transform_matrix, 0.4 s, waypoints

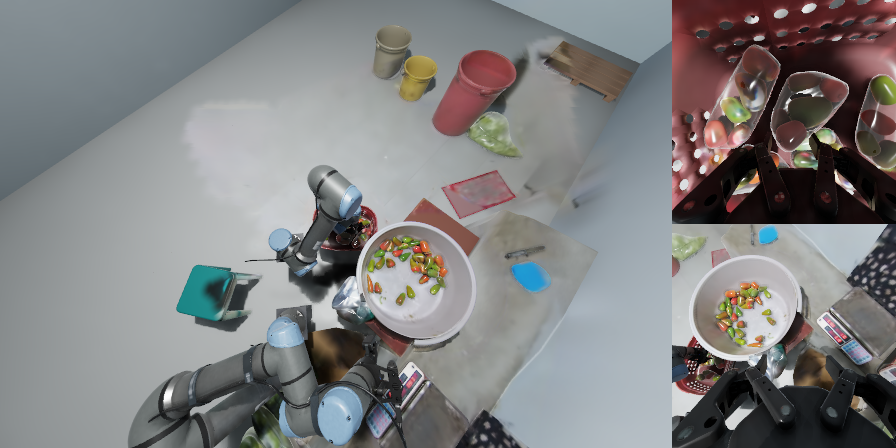R 371 -268 904, 45 -1 -89, 0 -100 0, 88. L 391 336 324, -1 -8 -100, -97 25 -1, 59. Camera 256 -32 1633, 2 30 -95, 100 -9 0
right matrix: 0.895 -0.005 0.447 0.371 -0.003 -1.000 -0.006 -0.268 0.447 0.004 -0.895 0.904; gripper: 0.088
left matrix: -0.247 -0.969 -0.009 0.391 -0.966 0.247 -0.083 0.336 0.082 -0.012 -0.997 0.324; gripper: 0.059

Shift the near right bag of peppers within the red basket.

left matrix: -0.242 -0.970 -0.018 0.386 -0.966 0.243 -0.083 0.337 0.085 -0.003 -0.996 0.347
